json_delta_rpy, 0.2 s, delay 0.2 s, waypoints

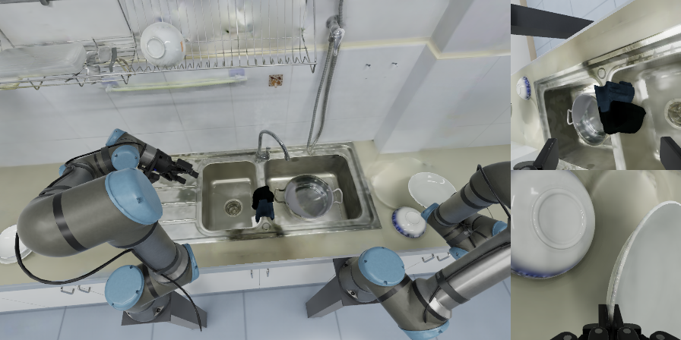R 265 -825 126, 64 1 -77, 77 2 64, 5. L 399 220 309, -18 -68 -71, 17 69 -71, 88. Camera -175 3 1266, 53 -3 -85, -8 -100 -1

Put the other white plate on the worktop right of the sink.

{"right": {"position": {"x": -31.0, "y": -111.6, "z": -43.2}, "rotation": {"roll": 0.8, "pitch": -1.5, "yaw": -9.0}, "grip": 0.01}, "left": {"position": {"x": -0.1, "y": 0.1, "z": -0.1}, "rotation": {"roll": -0.2, "pitch": 0.1, "yaw": 0.3}}}
